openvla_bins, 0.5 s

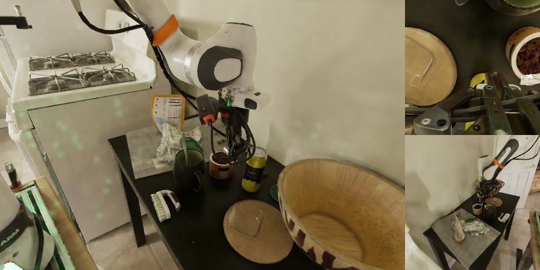R 89 62 629, 2 87 49, -9 -48 87, 10. Camera 512, 4 -85 -53

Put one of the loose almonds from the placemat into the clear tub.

131 171 94 129 173 149 0
